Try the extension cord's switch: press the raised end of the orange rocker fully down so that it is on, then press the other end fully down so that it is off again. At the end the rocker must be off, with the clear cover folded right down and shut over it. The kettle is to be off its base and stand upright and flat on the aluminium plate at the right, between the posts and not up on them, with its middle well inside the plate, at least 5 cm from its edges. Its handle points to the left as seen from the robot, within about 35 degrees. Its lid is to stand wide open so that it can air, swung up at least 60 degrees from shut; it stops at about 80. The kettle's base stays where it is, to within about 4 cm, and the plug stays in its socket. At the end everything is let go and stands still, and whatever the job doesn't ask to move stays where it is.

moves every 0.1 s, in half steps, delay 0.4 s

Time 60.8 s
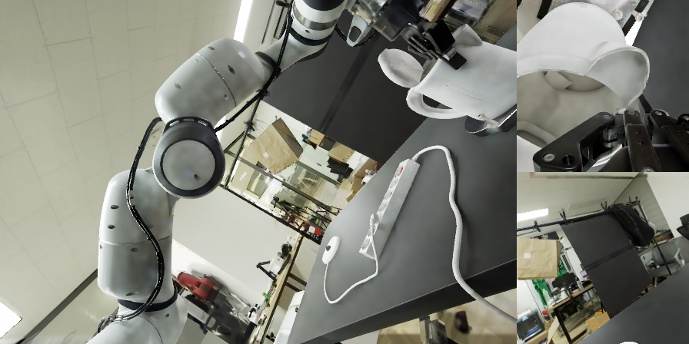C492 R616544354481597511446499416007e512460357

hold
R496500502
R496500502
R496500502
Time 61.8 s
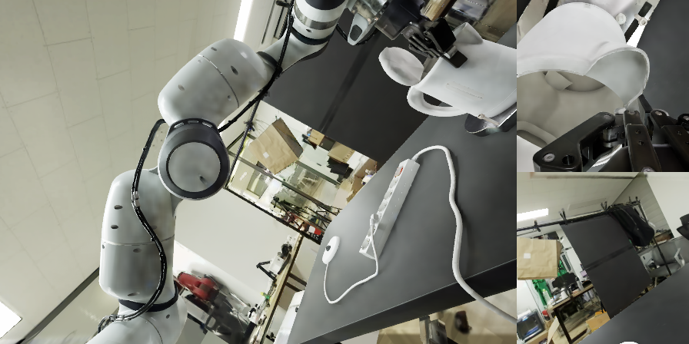C492 R618544354482598512445500416007e512462357

hold
hold
R500500502500500502529
R500500502500500502529
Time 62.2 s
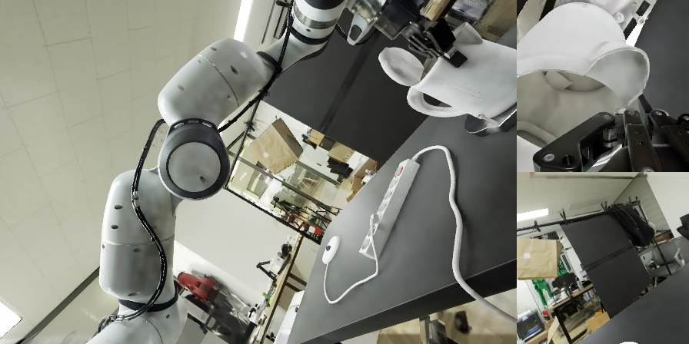C492 R617544354481598511445499416007e512462357

R502500502500500500529
R502502500500500500526
R500508500500500500517
R498510500500500500509
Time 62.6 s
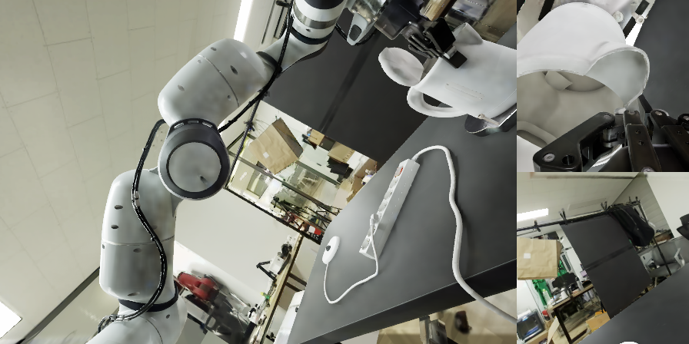C492 R617544354481597511446499416008e512462357

R498508500
R500506498
hold
hold
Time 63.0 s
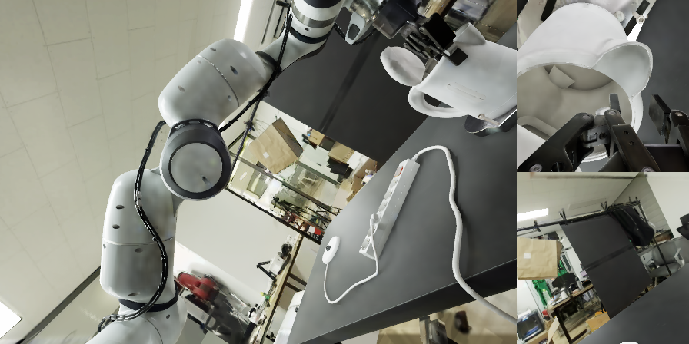C492 R617543354481597511445499416036e512462358

hold
hold
hold
R502460500
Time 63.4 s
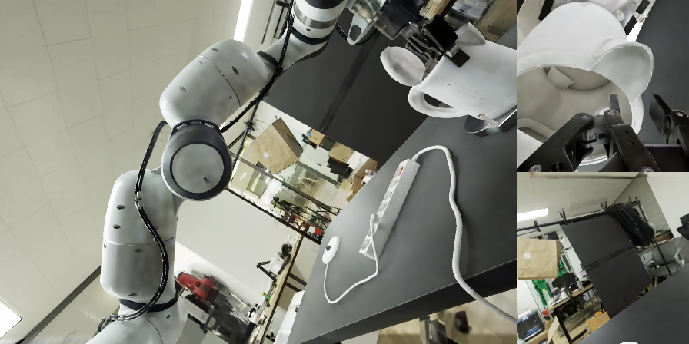C492 R617544354480597511446499416036e512462358

R502420500
R497382492500500496500
R487354487e481430494
R473346473500500500500
R464350462500498500500
R467396473
R469442487
R472482501503498506500
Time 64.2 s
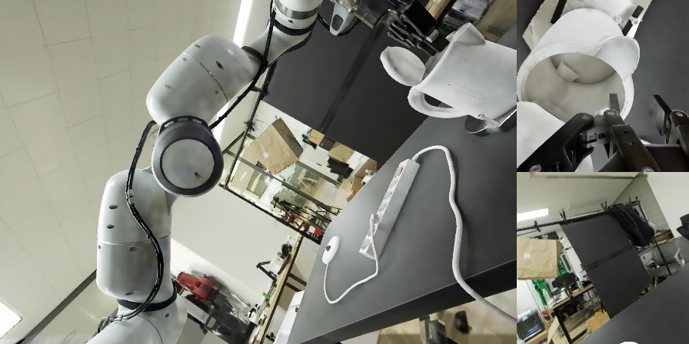C492 R619530352484598511445500416036e511458357

R475502512503498508500
R477504512503498508500
R481496508503498506500
R490490503
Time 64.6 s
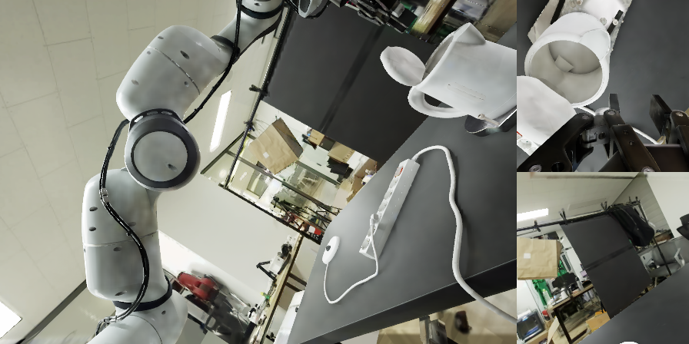C492 R617514347487599509444501417036e509450356

R494488499
R498490498e496492496
R500494496
hold
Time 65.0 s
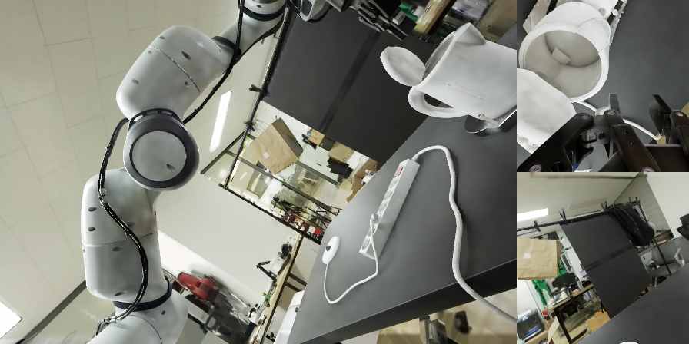C492 R615516348484598511445500416036e508450356

Re498498496
R502504500e498498496
R502504500e498498496
R502504498
